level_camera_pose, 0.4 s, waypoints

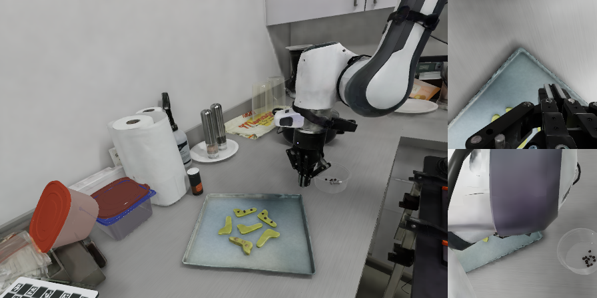R 168 389 509, -8 100 -3, 52 1 -86, 6. Camera 488, -6 45 89, 99 13 0
R542597377492600497552501414006

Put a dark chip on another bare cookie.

R519604360500600499561500421000
